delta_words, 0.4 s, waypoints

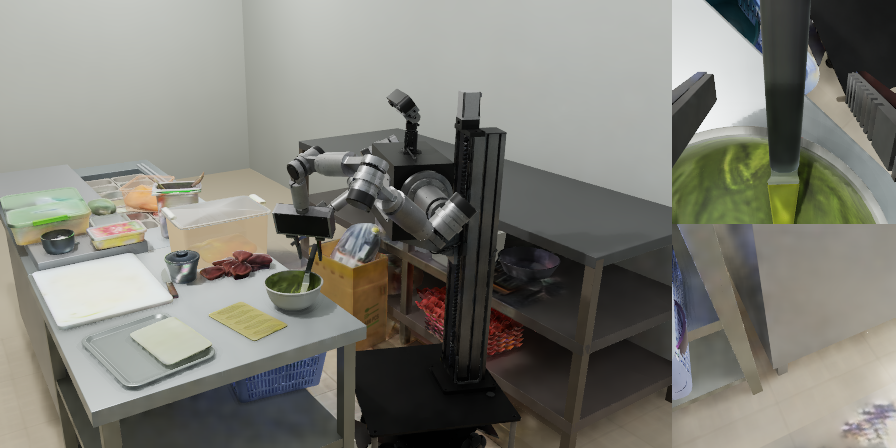R -162 902 2318, -80 59 -13, -14 2 99, 92. L -73 737 1756, 10 92 37, 97 0 -25, 53. Base. Camera 846, 0 34 94, 100 0 0

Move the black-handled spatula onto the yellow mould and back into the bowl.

R right 0 L right 1 down 7 away 5 tipaway 0 close 18 B500500500
